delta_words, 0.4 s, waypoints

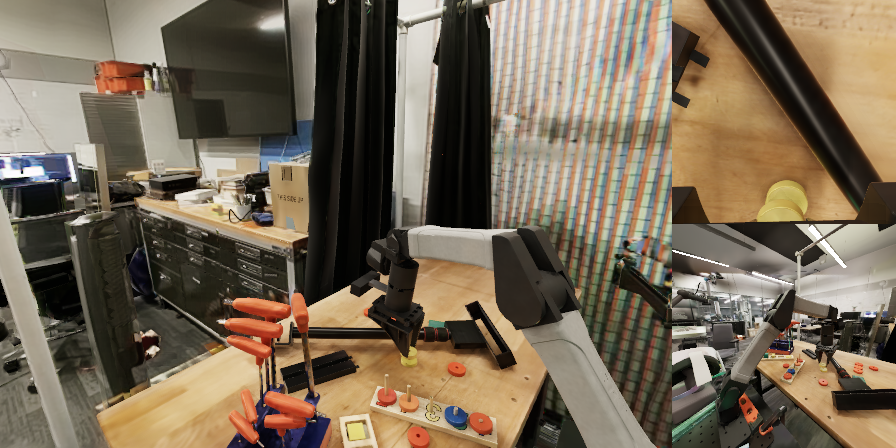R 152 450 629, -11 99 8, 60 1 80, 32. Camera 492, -1 25 97, 100 2 0

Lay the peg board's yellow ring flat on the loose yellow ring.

R right 2 down 6 away 3 cw 1 tipleft 1 close 12
